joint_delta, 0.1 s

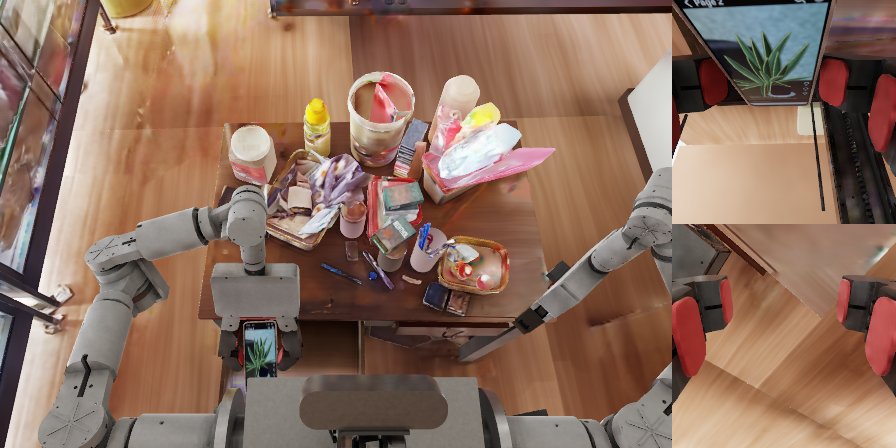R joints -21 37 58 -111 93 134 13, 297 -446 112, -3 -2 -100, 64 -77 0, 106. L joints -152 -84 165 -90 -94 106 -84, 177 200 36, -53 0 -85, -4 -100 2, 58. Camera 14 46 1226, 40 -1 -92, 0 -100 1

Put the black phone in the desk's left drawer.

L510497504507512497511489
